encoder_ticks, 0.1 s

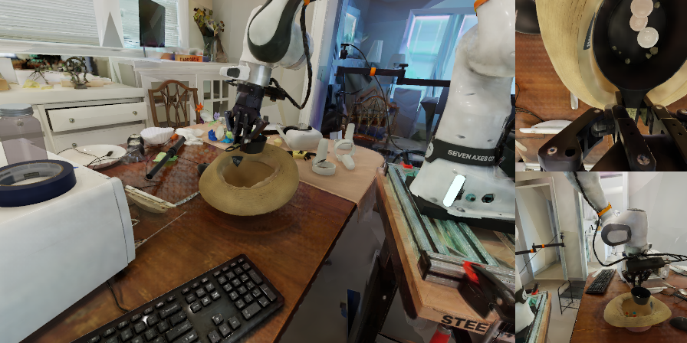R joints -2 15 3 -138 22 159 -95, 524 11 174, 11 15 -98, -96 27 -6, 22. Camera 285 666 414, 24 -88 -42, -95 -30 7
2021,2223,2078,483,2300,3853,971,22

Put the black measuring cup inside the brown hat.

2005,2244,2099,462,2340,3911,934,0
